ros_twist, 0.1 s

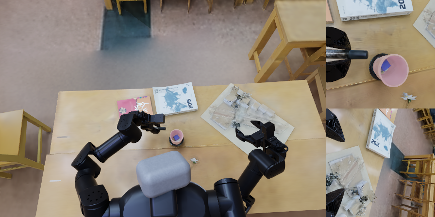R 381 -455 243, 76 29 -59, 36 -93 1, 92. L 433 4 118, -1 -43 -90, -99 15 -6, 19. Camera 27 -9 1383, 39 -2 -92, -8 -100 -1

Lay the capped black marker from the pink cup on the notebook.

right_twist: {linear: {x: 0.000, y: 0.000, z: 0.000}, angular: {x: 0.00, y: 0.00, z: 0.00}}
right_gripper: {position: 0.092}
left_twist: {linear: {x: 0.039, y: 0.052, z: -0.133}, angular: {x: 0.63, y: 0.00, z: -0.03}}
left_gripper: {position: 0.008}
